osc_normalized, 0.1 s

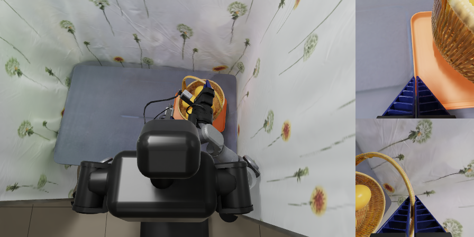R 441 -171 316, 96 -8 -28, 23 -38 90, 9. L 369 -10 18, 70 -15 -70, -19 -98 1, 5. Camera -37 -48 1289, 30 0 -95, 0 -100 0

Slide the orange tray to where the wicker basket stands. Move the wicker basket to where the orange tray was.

[0.000, 0.000, 0.000, 0.000, 0.000, 0.000, 1.00, 0.000, 0.005, 0.000, 0.009, 0.005, -0.010, 0.54]
